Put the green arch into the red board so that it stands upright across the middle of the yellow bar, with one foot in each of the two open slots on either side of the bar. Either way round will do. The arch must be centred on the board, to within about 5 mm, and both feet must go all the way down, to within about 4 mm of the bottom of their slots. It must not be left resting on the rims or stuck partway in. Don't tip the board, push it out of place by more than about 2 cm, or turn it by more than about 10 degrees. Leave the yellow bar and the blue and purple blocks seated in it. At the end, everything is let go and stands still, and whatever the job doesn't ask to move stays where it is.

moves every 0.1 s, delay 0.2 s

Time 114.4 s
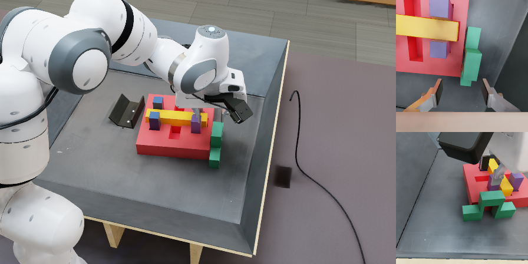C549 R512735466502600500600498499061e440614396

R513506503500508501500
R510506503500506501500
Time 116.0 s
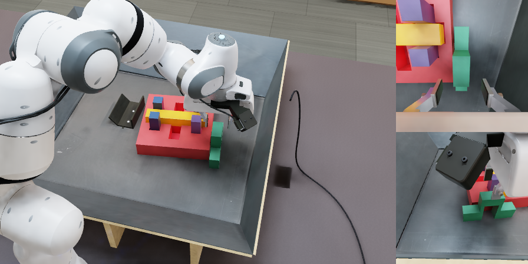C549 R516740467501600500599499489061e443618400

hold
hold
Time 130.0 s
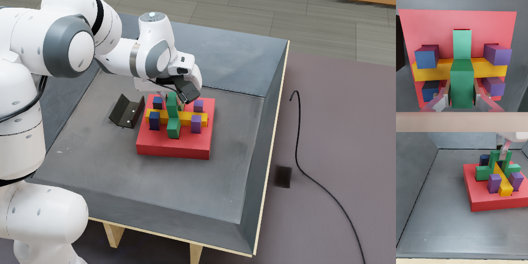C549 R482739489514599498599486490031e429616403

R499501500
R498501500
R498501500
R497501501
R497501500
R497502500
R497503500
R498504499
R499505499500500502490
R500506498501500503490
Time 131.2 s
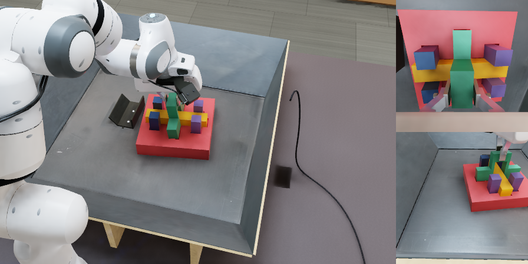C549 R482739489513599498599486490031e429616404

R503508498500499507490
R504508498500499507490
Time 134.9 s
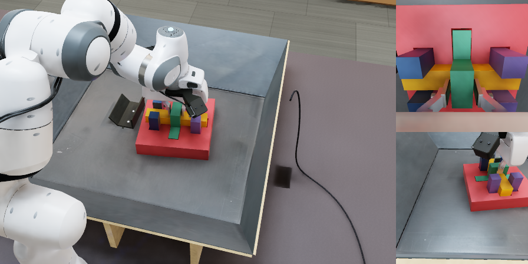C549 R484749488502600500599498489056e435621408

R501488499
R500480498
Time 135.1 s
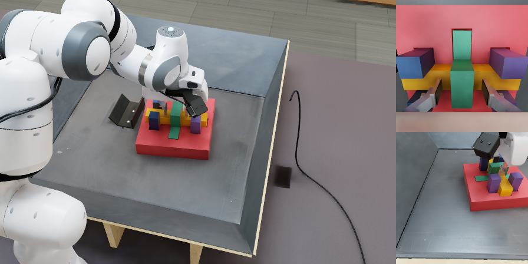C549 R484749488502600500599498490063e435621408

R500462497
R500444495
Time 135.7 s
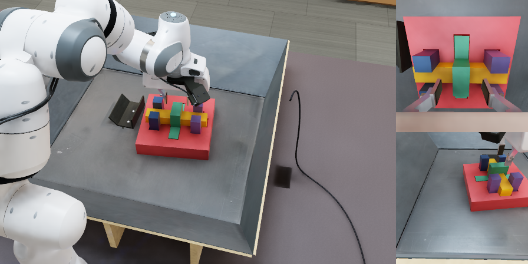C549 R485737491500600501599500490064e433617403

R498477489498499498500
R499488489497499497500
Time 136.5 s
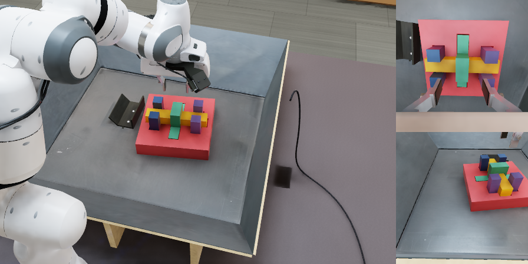C549 R485726490500600501600500491064e432613398

R497496494
R497497496
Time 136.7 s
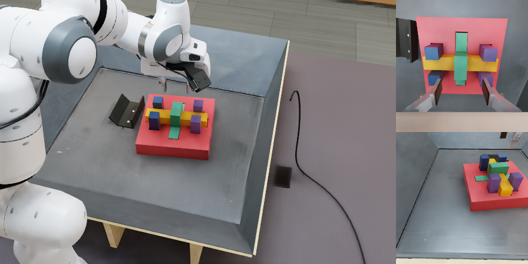C549 R485725489501600500600499492064e431613397

R499499497
hold
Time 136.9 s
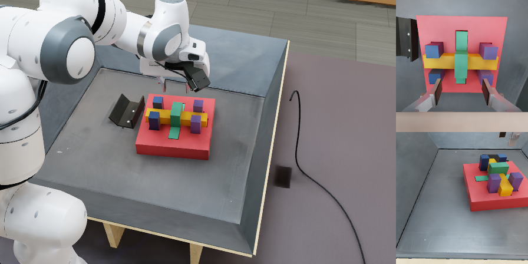C549 R484724488502600500600498491064e431612396

hold
R501502502
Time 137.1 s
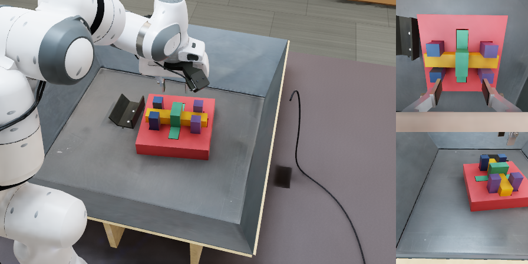C549 R484724488501600500600499491064e431612396

R501501502
R501501502
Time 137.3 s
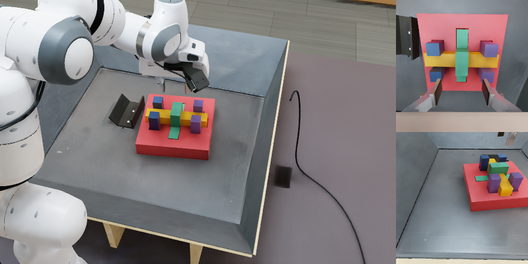C549 R484724488501600500600499491064e431612396

R501501502
R501501502
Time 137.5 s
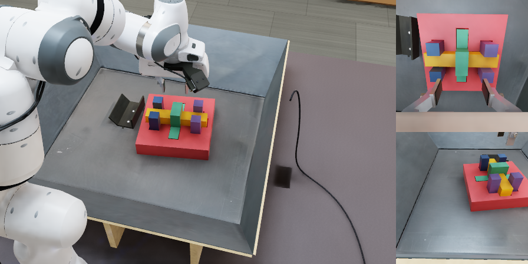C549 R484724488501600500600499491064e431612396

R501501502
R501501502
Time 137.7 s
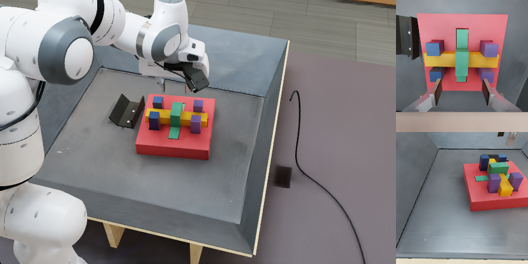C549 R484724488501600500600499491064e431612396

R501501502
R501501502
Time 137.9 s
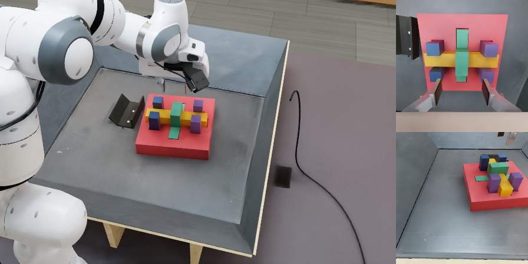C549 R484724488501600499600499491064e431612396

R501501502
R501501502
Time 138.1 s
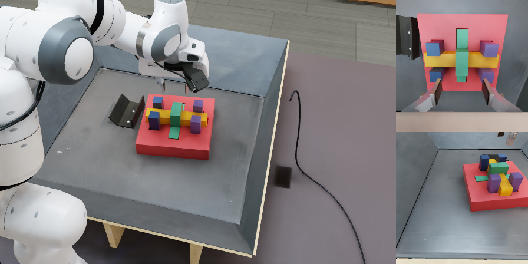C549 R484724488501600499600499491064e431612396

R501501502
R501501502
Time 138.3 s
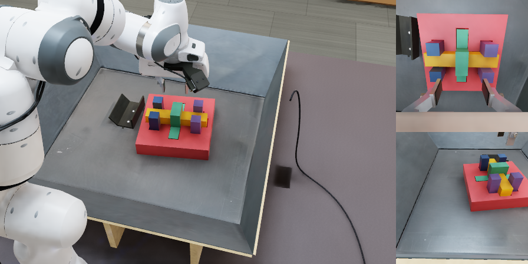C549 R484724488501600499600499491064e431612396

R501501502
R501501502
R501501502
R501501502
R500501502
R500501501
R500501501
R500501501
done
